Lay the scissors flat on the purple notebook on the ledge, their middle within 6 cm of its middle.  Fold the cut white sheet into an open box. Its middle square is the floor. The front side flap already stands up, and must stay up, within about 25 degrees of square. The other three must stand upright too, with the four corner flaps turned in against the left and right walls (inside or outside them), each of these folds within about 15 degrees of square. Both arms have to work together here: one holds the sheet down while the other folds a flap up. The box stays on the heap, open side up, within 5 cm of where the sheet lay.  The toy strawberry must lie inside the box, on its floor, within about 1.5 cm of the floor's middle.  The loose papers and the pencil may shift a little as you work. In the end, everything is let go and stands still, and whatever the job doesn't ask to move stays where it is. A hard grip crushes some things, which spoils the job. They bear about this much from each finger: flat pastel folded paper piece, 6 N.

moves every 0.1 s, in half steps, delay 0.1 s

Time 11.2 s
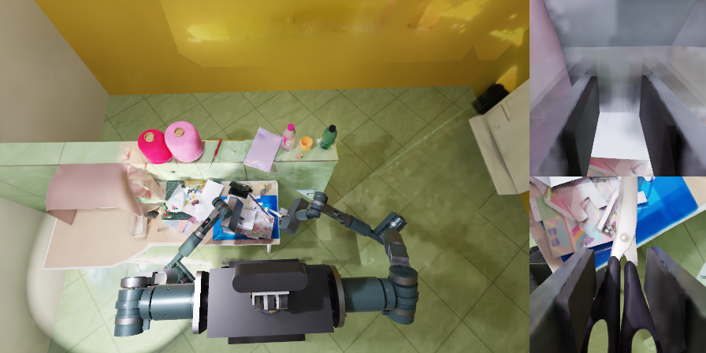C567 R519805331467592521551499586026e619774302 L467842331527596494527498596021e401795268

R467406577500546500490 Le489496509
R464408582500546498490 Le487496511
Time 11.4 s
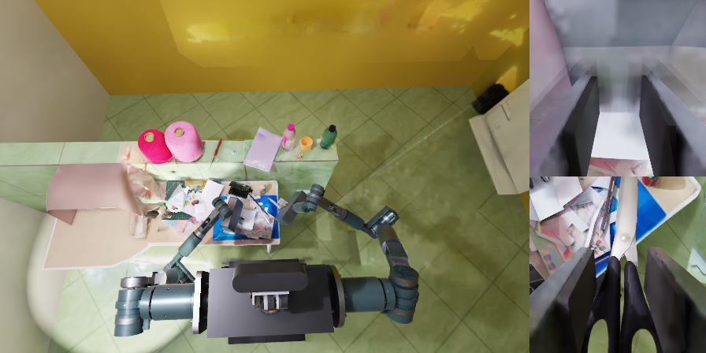C567 R517795339472592526565498576026e609771308 L467842331527596494527498596021e400795268

R462412582500546498490
R462418586500546500490
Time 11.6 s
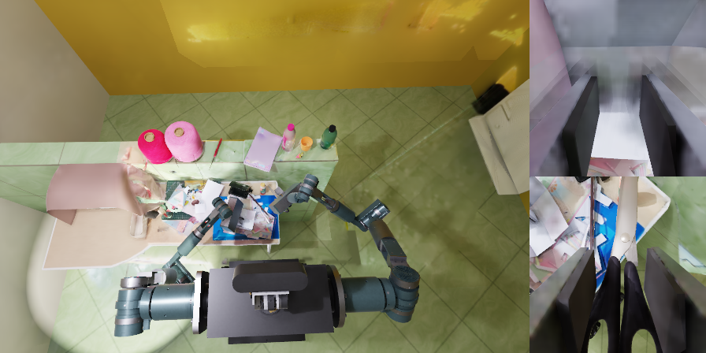C567 R514786348478593530578498563026e599766314 L467842331527596494527498596021e399794269

R461438596502544502490
R462462602502540502490
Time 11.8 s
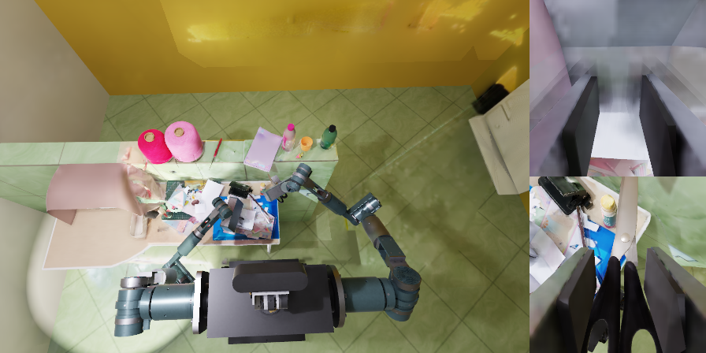C567 R510778358484593534588497548026e589760318 L467842331527596494527498596021e399794269

R467484612502538502490
R465496618504538504490
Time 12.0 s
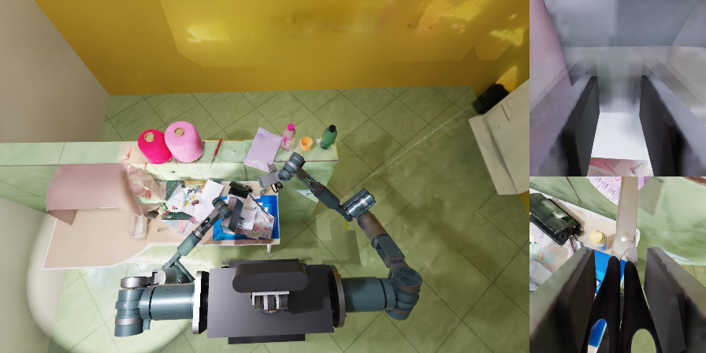C567 R506775370489592537594497534026e581755321 L467842331527596494527498596021e399794269

R469502616504536504490
R473506611502532504490
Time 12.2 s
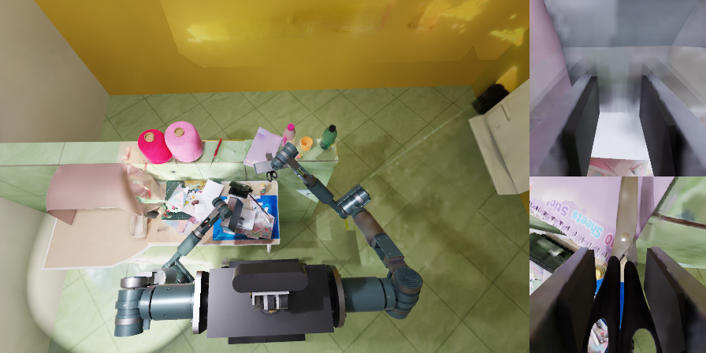C567 R504775380493592539597498523026e577751322 L467842331527596494527498596021e399794269

R478508601500522504490
R485510592500514502490
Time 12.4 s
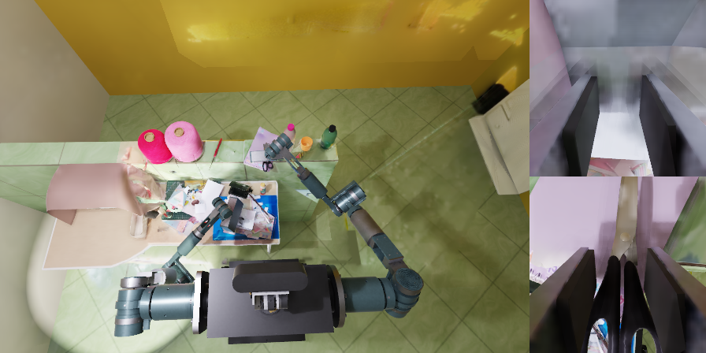C567 R500776395496591541600500509026e569744323 L467842331527596494527498596021e399794269

R493510573500508500490e471436511
R495508555e481442510
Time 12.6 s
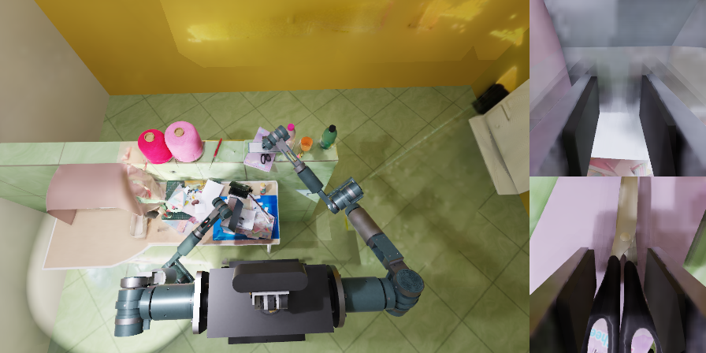C567 R499778405498591542600501504026e564737324 L467842331527596494527498596021e399794269

R503506528
R500500504 Le493498507
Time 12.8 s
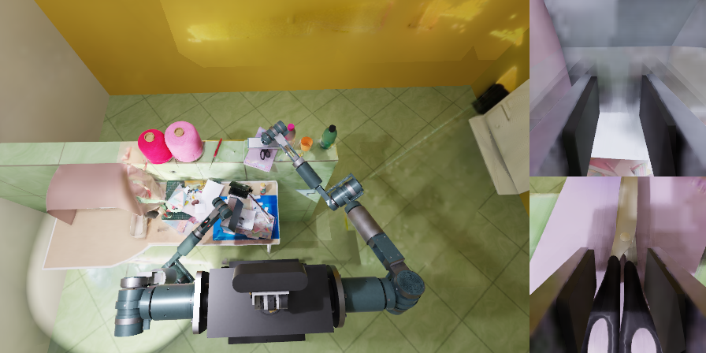C567 R498779410498591542600500503026e563732325 L467842331527596494527498596021e398794269

R500500500 Le493498507
hold
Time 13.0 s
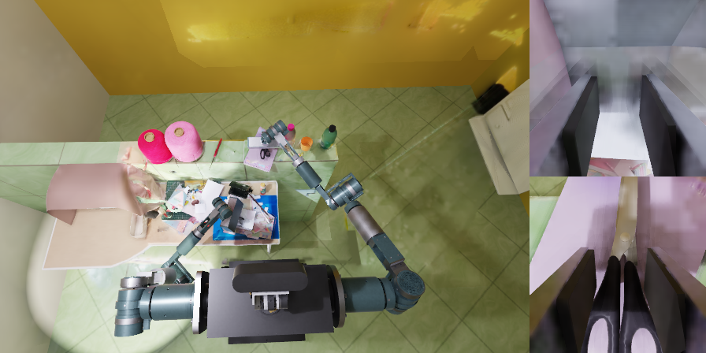C567 R498779410498591542600500503026e562731325 L467842331527596494527498596021e398794270

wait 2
R500510500 L500502500
R500520500 L500504500
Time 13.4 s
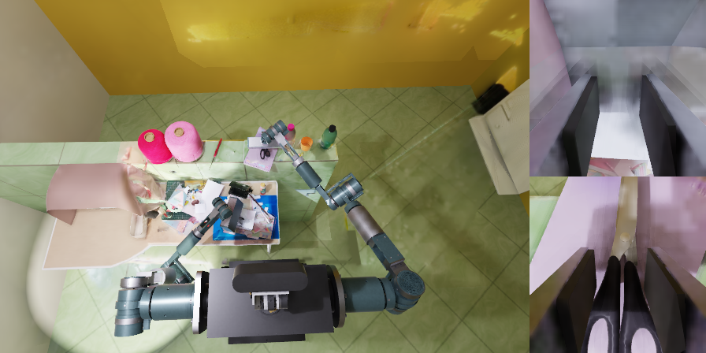C567 R498779410498591542600500504026e562732325 L467842331527596494527498596021e398794270

R500528498
R500532500
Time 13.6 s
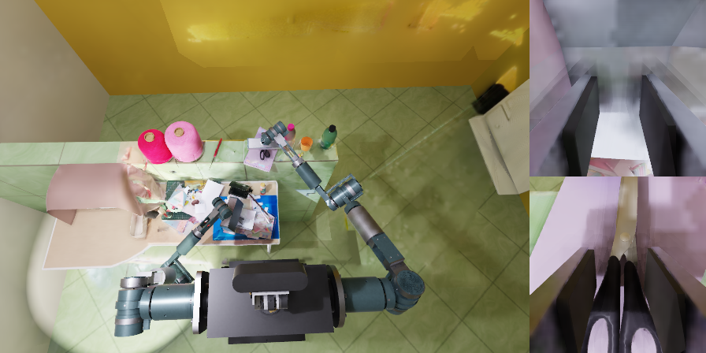C567 R498781410498591542600501504026e563733325 L467842331527596494527498596021e398794270

R500530500
R500524500
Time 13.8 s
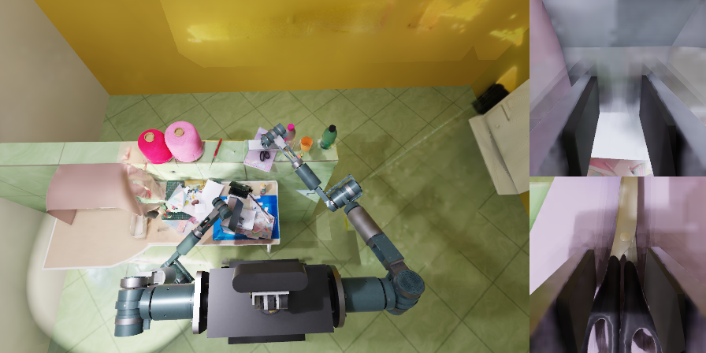C567 R498784410498591542600500504026e563734324 L467842331527596494527498596021e398794270

R500516500e509498505
R500510500e511494505
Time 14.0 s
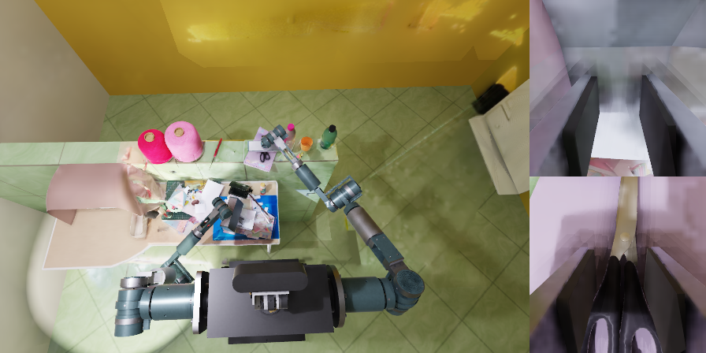C567 R498787410498591542600501504026e563735324 L467842331527596494527498596021e398794270

R504502502
hold
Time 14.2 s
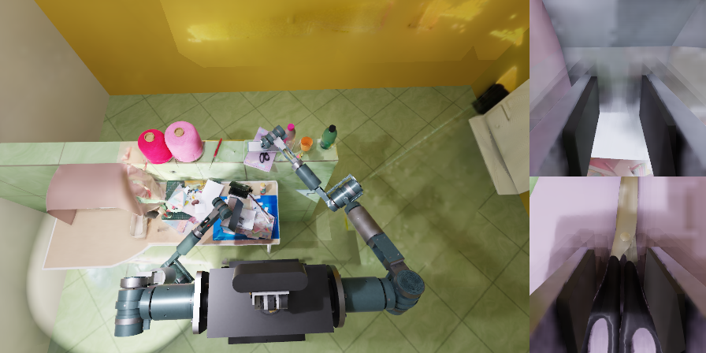C567 R497787410498591542600501504026e564734325 L467842331527596494527498596021e398794270

hold
hold
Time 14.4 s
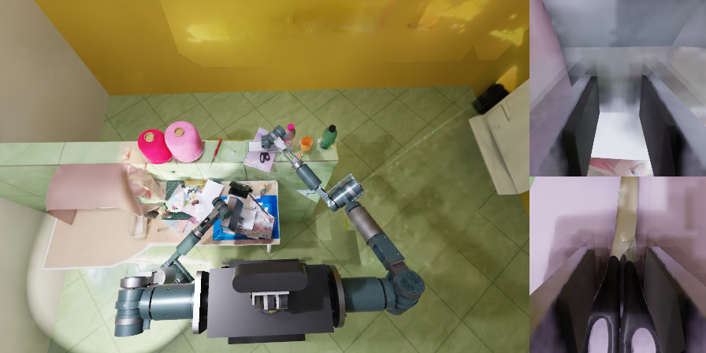C567 R498787410498591542600500504026e564734325 L467842331527596494527498596021e398794270

hold
R500500500500500500520
R500500500500500500520
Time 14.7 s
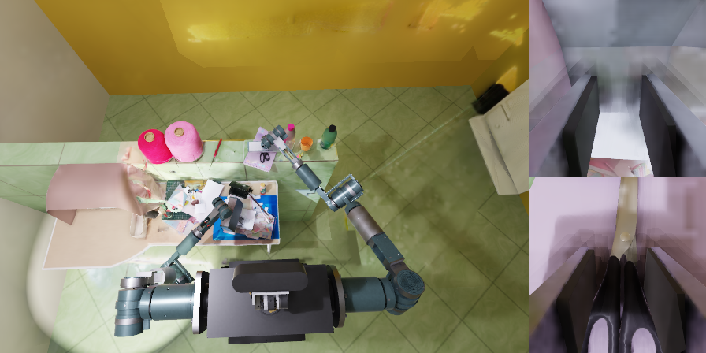C567 R498787410498591542600500504030e564734325 L467842331527596494527498596021e398794270

R500500500500500500511
hold
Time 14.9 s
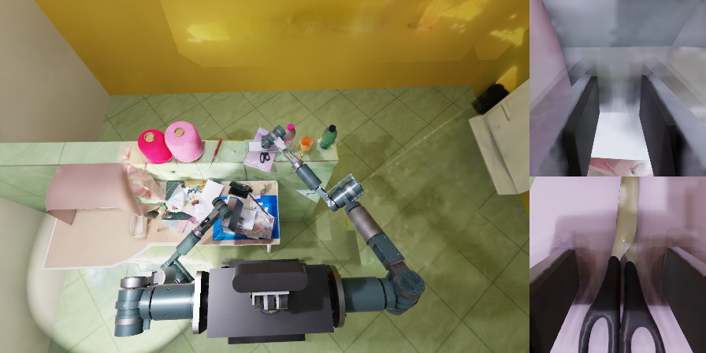C567 R498787410498591542600500504046e564734325 L467842331527596494527498596021e398794270

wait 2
R500496500
R500494498
R499478494
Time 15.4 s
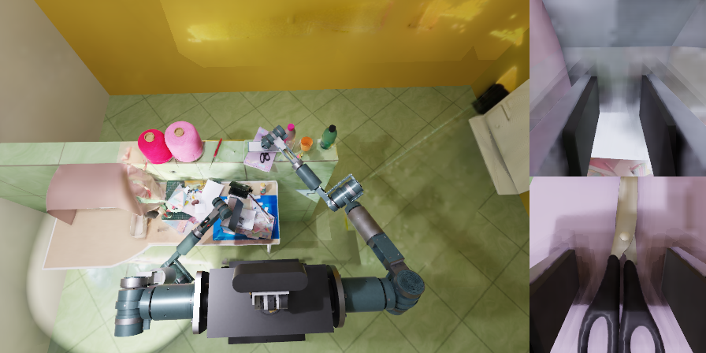C567 R498787410498591542600500504046e564734325 L467842331527596494527498596021e398794270

R499462488
R501458468500492498500
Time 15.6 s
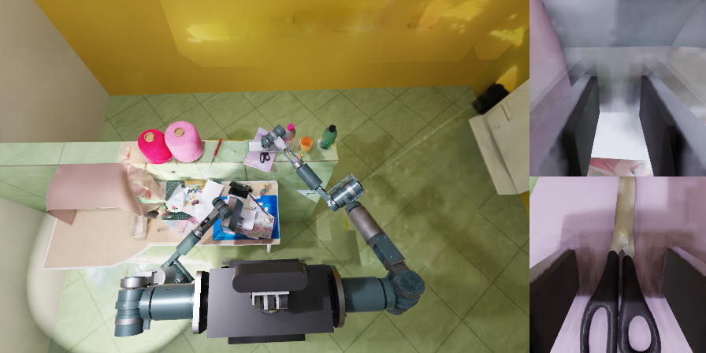C567 R498786409498591541600500504046e564734325 L467842331527596494527498596021e398794270

R501460448500484498500
R500478420500474498500
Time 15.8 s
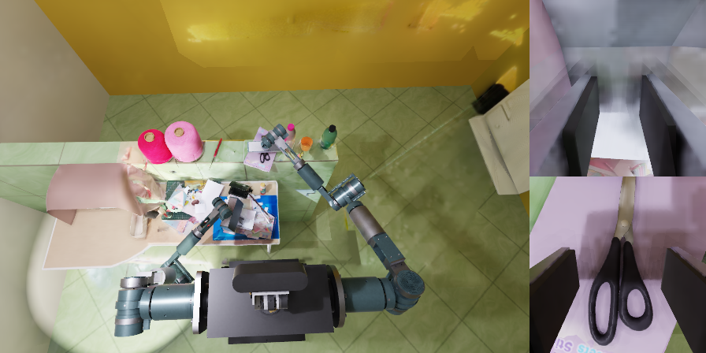C567 R498780406498591541600500506046e566734325 L467842331527596494527498596021e398794270

R506494395497466494500e563544504
R507508389495462492500e560540500
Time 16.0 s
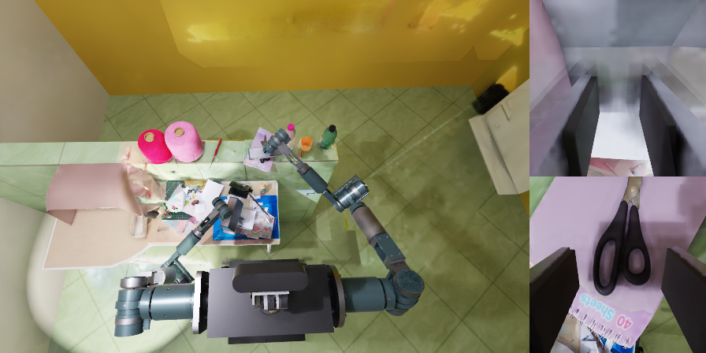C567 R498778397495591540599499515046e571739326 L467842331527596494527498596021e398794270

R508514391495460492500
R500534394495454492500
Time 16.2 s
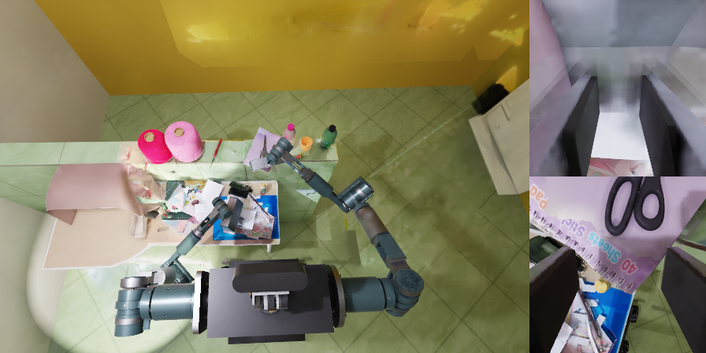C567 R499778382490592537594497533046e578744326 L467842331527596494527498596021e398794270

R501556401495450490500
R497570408495448490500
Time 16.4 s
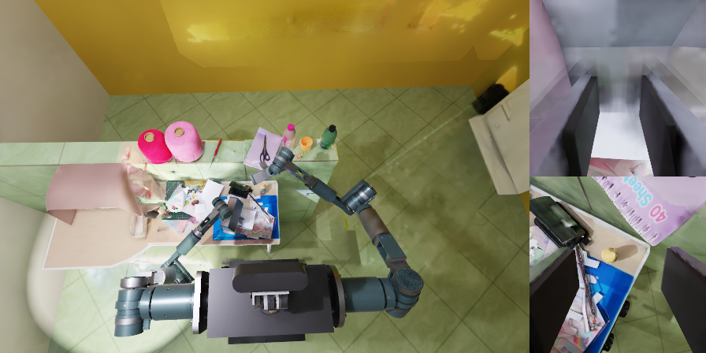C567 R498782370487593533586494550046e583749324 L467842331527596494527498596021e398794270

R497582410493446489500
R499586410493446489500
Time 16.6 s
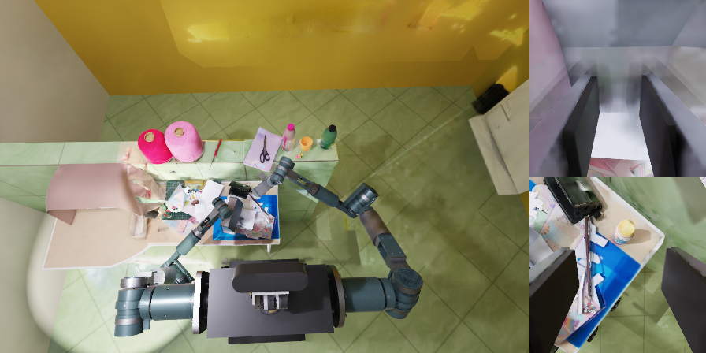C567 R498788363485594530578493563046e586752323 L467842331527596494527498596021e398794270

R498582412495446488500
R498584412493446489500e511542473
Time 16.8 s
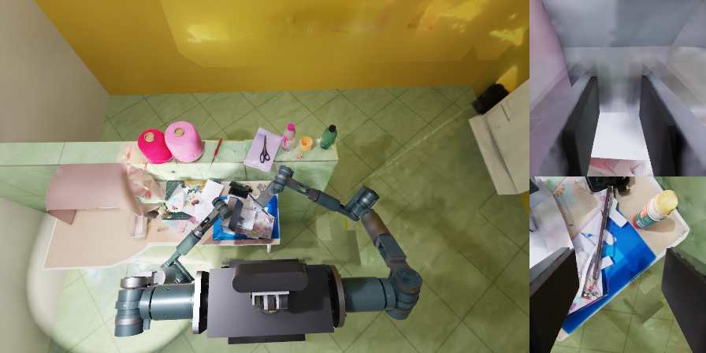C567 R498797353483596524563492578046e589756321 L467842331527596494527498596021e398794270

R496582414493448489500e505540471
R489578427493460491500
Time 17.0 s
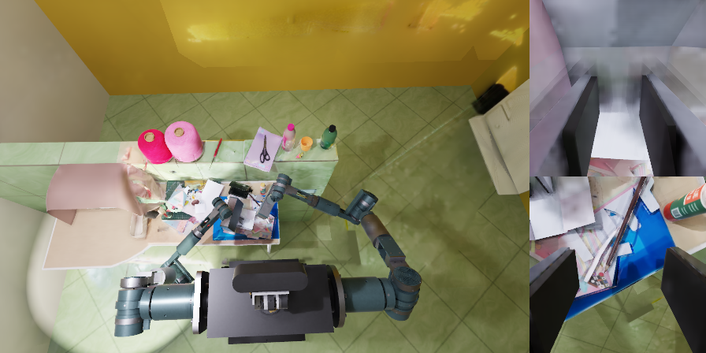C567 R497808341483597516540491591046e590761318 L467842331527596494527498596021e398794270

R485572447493472493500
R478570464491486495500
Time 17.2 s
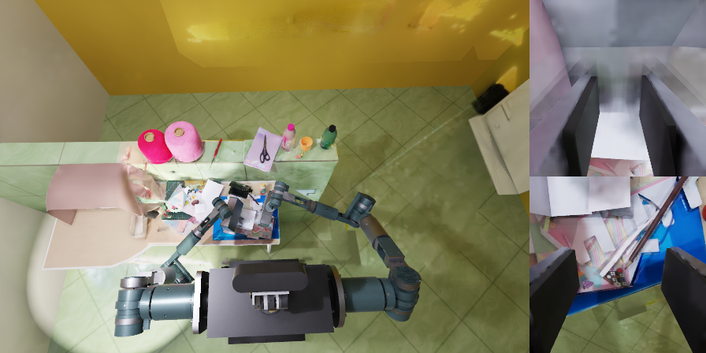C567 R496816334484598512527493596046e590764315 L467842331527596494527498596021e398794270

R474566478490496497500
R475554486492498499500
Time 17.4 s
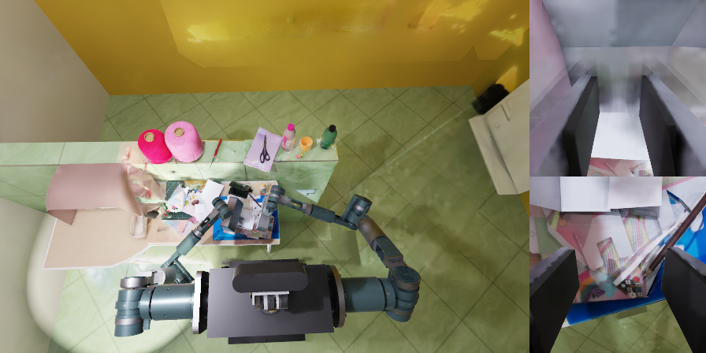C567 R494823331485599508523495597046e588766314 L467842331527596494527498596021e398794270

R479544488494500499500
R489522493
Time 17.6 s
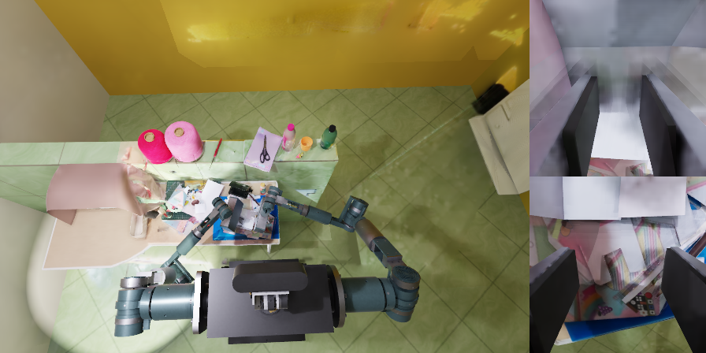C567 R491829330486599505523498597046e585767312 L467842331527596494527498596021e398794270

R498504496
hold
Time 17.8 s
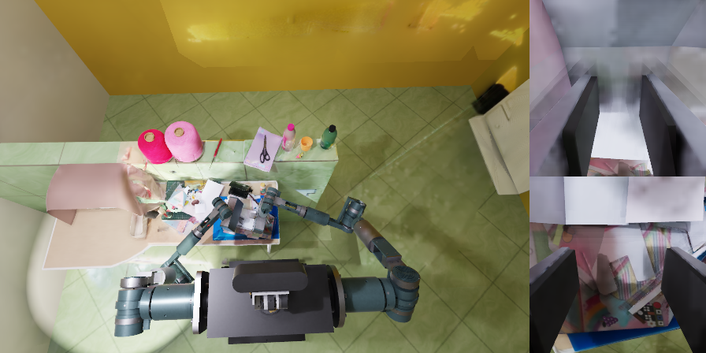C567 R490831330486599504523499597046e584768311 L467842331527596494527498596021e398794270

hold
R498522504494502484460
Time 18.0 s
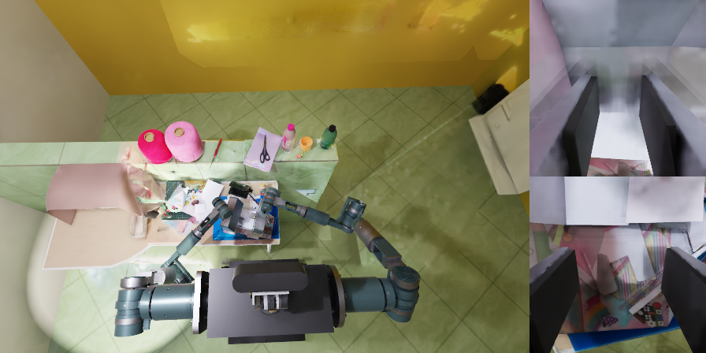C567 R490831330486599504523499597046e583767311 L467842331527596494527498596021e398794270

R499544510491506469460
R495542509494504476477
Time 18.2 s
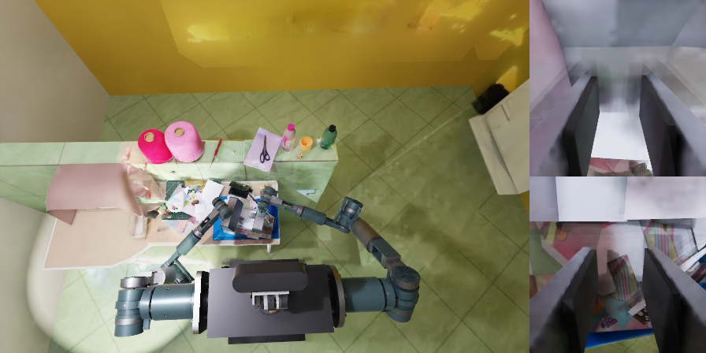C567 R490834330494600502524499597015e578766311 L467842331527596494527498596021e398794270

R492536505497502488495
R490524501
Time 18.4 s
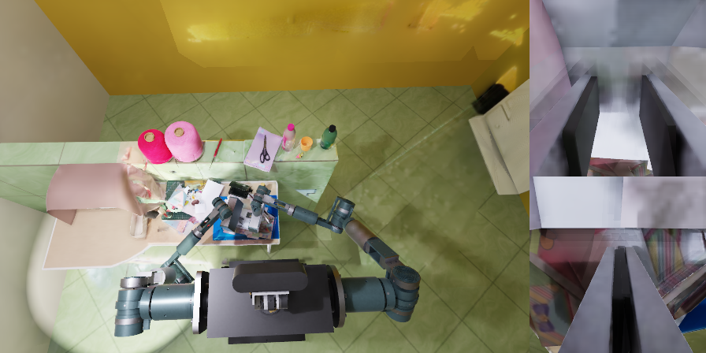C567 R490838331502600500525499597000e571764310 L467842331527596494527498596021e398794270

R490516501
R488508501
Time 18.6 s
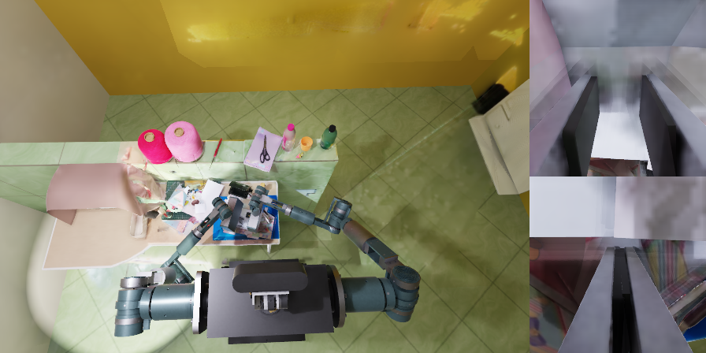C567 R489841332504600500526499597000e569764310 L467842331527596494527498596021e398794270

R486502503
R488494501503500508500
